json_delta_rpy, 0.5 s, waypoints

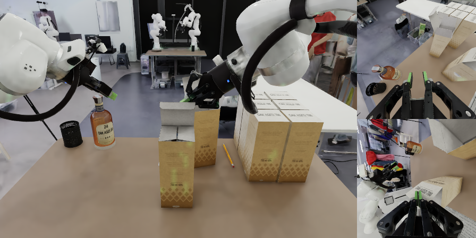R 461 -1 331, 12 79 -61, 3 -61 -79, 0. L 557 253 319, 56 -47 -68, -63 -77 1, 31. Camera -159 -14 580, 90 4 -43, 5 -100 0

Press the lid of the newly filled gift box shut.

{"right": {"position": {"x": -60.6, "y": -3.4, "z": -62.1}, "rotation": {"roll": -0.4, "pitch": 0.0, "yaw": -0.3}}, "left": {"position": {"x": 104.4, "y": 90.7, "z": -15.5}, "rotation": {"roll": 1.0, "pitch": 1.0, "yaw": 25.9}, "grip": 0.75}}
